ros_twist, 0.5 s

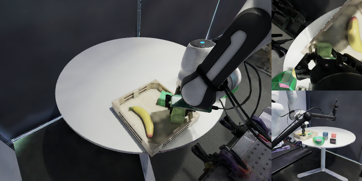R 434 78 47, 1 0 -100, 75 66 0, 64. Camera 222 490 608, 56 -44 -71, -61 -79 1

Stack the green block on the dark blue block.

twist: {linear: {x: 0.177, y: -0.029, z: 0.095}, angular: {x: 0.01, y: 0.01, z: -0.31}}
gripper: {position: 0.070}
